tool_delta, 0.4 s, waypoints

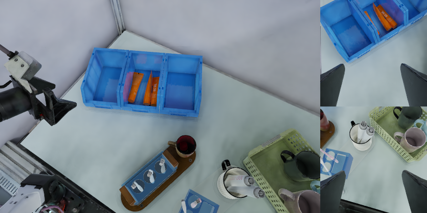R 223 453 -110, 25 45 86, 97 -4 -26, 84. L -270 466 273, 58 43 70, 77 0 -64, 84. Camera 770, -1 89 45, 100 2 0

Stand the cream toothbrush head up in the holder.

R520541486500514506501 L500500500500500500501
